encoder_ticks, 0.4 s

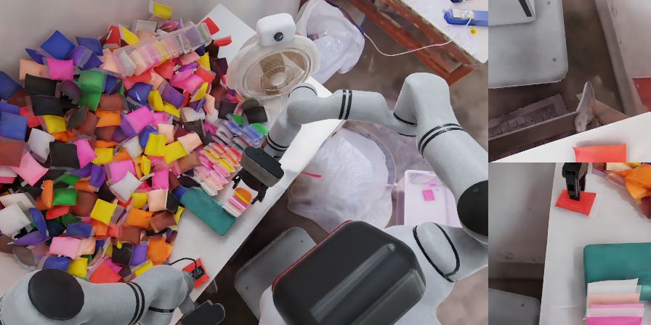R joints 42 92 -126 -77 -90 -67 108, 279 -39 54, -14 56 -82, 97 24 0, 63. L joints -95 -78 34 -119 143 -21 42, 189 213 24, 0 1 -100, 8 100 1, 27. Camera 180 42 849, 21 -16 -97, -61 -79 0
2530,3099,617,1176,1028,1282,3282,63,972,1165,2434,692,3670,1804,2528,27

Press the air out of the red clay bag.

2359,3058,683,1100,1090,1337,3194,64,914,1152,2466,731,3626,1888,2541,64
